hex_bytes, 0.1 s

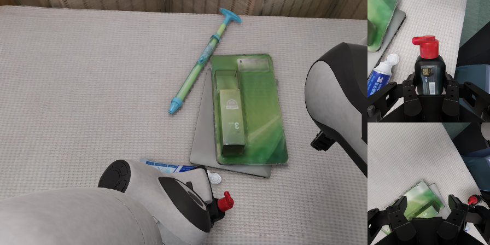R 271 566 263, -1 100 -3, -59 -3 -81, 74. L 48 771 146, 47 88 3, 20 -8 -98, 45. Camera 840, 0 90 44, 100 0 0

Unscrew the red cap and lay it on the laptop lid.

7C18AF82D8068028672128187FE8117FE896814F11
